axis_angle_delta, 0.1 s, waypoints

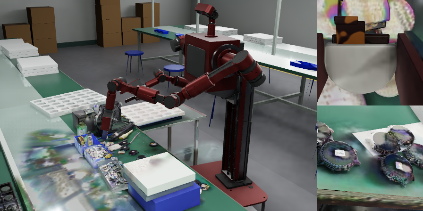R 399 -439 109, 93 -4 -37, 9 -95 31, 92. L 628 28 60, 17 -10 -98, -34 -94 4, 33. Camera 939 1743 860, -32 -88 -34, -94 34 0

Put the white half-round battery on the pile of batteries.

left position: 0.0 -0.2 -0.8; rotation: -0.49 0.03 -0.87 0.6; gripper: 2.2
